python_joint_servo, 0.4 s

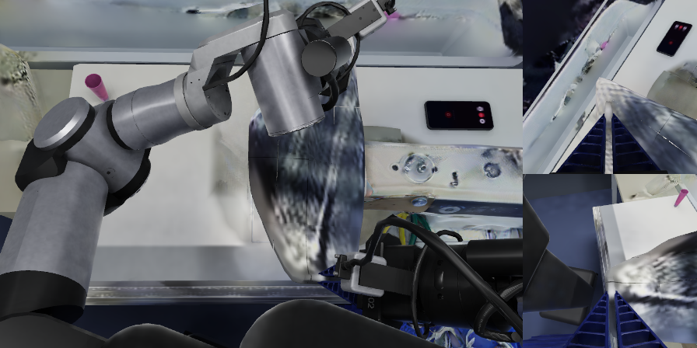R joints -41 -53 13 -138 -102 87 -114, 206 -35 315, -17 69 -70, 98 22 -2, 9. L joints -67 35 -32 -100 35 89 73, 554 63 317, 68 -18 -71, -53 -80 -30, 9. Camera 134 54 927, 29 7 -95, 34 -94 3
right.servo_j([-0.715, -0.921, 0.232, -2.413, -1.777, 1.527, -1.983])
right.gripper.move(0.009)
left.servo_j([-1.166, 0.619, -0.566, -1.751, 0.615, 1.553, 1.279])
left.gripper.move(0.009)

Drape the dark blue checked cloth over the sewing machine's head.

right.servo_j([-0.552, -0.876, 0.391, -2.396, -1.540, 1.478, -2.135])
right.gripper.move(0.000)
left.servo_j([-1.119, 0.569, -0.538, -1.541, 0.744, 1.471, 1.358])
left.gripper.move(0.000)
